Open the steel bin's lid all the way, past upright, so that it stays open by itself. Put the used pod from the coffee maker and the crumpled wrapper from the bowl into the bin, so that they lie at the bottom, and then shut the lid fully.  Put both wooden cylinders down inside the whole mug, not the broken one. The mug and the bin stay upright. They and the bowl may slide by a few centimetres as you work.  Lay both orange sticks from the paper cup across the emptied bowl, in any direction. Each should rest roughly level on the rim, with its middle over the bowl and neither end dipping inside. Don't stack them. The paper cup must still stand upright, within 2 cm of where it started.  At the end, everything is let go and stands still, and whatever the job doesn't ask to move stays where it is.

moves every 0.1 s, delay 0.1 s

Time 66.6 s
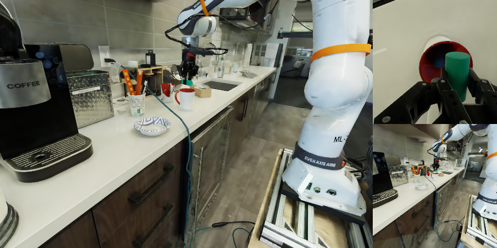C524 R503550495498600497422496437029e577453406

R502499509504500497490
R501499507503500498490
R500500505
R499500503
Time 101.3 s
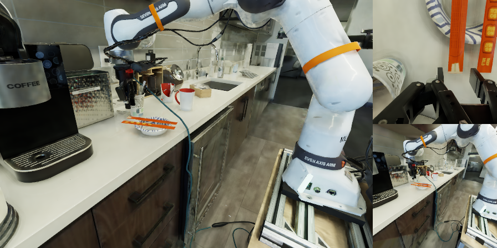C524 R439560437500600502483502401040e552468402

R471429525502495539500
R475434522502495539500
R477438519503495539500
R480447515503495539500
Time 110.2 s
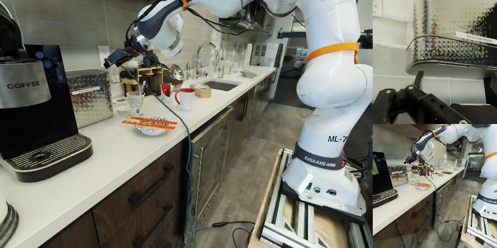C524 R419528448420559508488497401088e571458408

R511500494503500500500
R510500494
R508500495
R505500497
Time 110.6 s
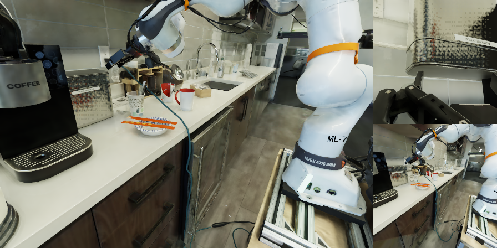C524 R422528447420559509488499401088e572456407

R502499499
hold
R498499501
R497500501
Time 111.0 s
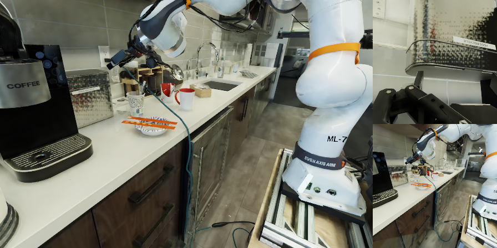C524 R423527446420559510487500401088e573455406

R497500501
R497500501
R497500501
R497500501
R497500501
R497500501
R497500501
R497500501
R497500500
R497501500
R498501500
R498501499
R499500498
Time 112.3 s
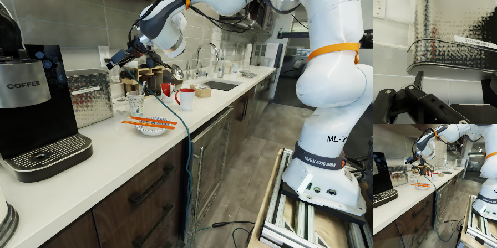C524 R422528447420559510487499401088e572456407

R499500498
hold
hold
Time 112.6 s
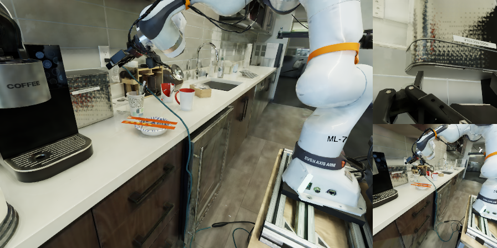C524 R422527446420559510487499401088e572456407

done
